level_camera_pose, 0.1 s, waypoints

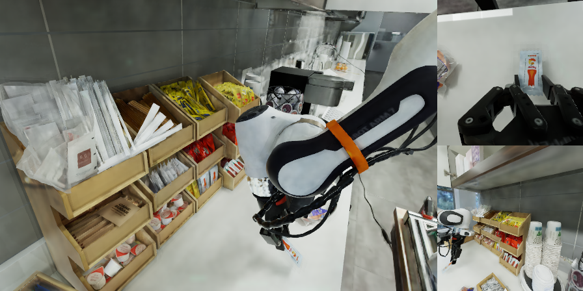R 188 486 427, 34 94 -7, -52 13 -84, 39. Camera 557, 2 47 88, 100 -5 0
R547622357534594493448513416039

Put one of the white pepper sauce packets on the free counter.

R545628357547588489449517416000
